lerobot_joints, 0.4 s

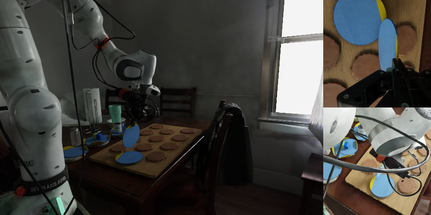R joints -7 -10 15 -147 31 132 -26, 413 120 167, -7 32 -94, -20 92 33, 2. Camera -123 -622 437, 69 69 -21, 70 -71 -4
{"j1.pos": -6.8, "j2.pos": -10.1, "j3.pos": 14.7, "j4.pos": -147.3, "j5.pos": 30.9, "j6.pos": 132.4, "j7.pos": -26.1, "grip.pos": 2}

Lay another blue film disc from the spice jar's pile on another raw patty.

{"j1.pos": -12.6, "j2.pos": 1.9, "j3.pos": 8.2, "j4.pos": -139.8, "j5.pos": 31.6, "j6.pos": 128.8, "j7.pos": -41.2, "grip.pos": 0}
